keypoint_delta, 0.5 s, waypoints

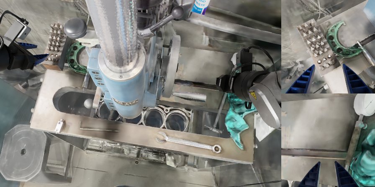R 288 801 298, -12 90 41, 98 18 -11, 26. L -345 733 389, 38 78 50, 80 0 -61, 50. Camera 878, 0 95 31, 100 0 0

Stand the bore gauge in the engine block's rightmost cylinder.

R540506579565521479552504457 L500500500503500497496501503
